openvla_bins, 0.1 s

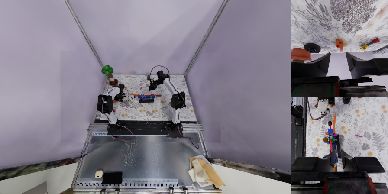R 45 -96 958, -83 29 48, 6 -80 59, 24. L -351 17 1040, -27 43 86, -13 87 -48, 57. Camera 972, 0 -50 -87

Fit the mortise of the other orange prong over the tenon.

128 128 128 128 128 128 65 128 128 128 128 128 128 168
